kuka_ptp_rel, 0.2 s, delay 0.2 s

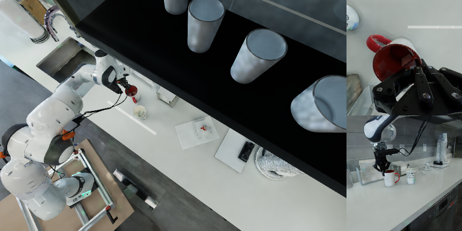R joints 14 35 18 -82 -16 115 18, 637 318 98, 2 -7 -100, -30 95 -8, 6. Camera 593 -266 982, 19 23 -95, 78 -63 0

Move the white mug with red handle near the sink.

PTP_REL {A1 1.09, A2 -2.32, A3 0.65, A4 -3.02, A5 0.33, A6 0.59, A7 1.99}
GRIP(0.2)
